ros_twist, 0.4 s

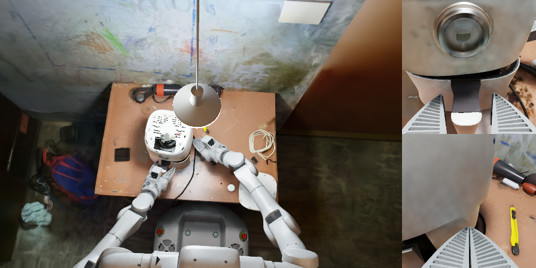R 555 69 99, 46 59 -66, 79 -62 0, 0. L 423 205 93, 71 -17 -69, -24 -97 0, 77. Camera 67 34 1616, 33 1 -94, 6 -100 2

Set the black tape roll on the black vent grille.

right_twist: {linear: {x: -0.018, y: -0.119, z: 0.070}, angular: {x: 0.08, y: -0.08, z: -0.08}}
right_gripper: {position: 0.000}
left_twist: {linear: {x: -0.105, y: 0.024, z: 0.112}, angular: {x: 0.00, y: 0.00, z: 0.00}}
left_gripper: {position: 0.078}
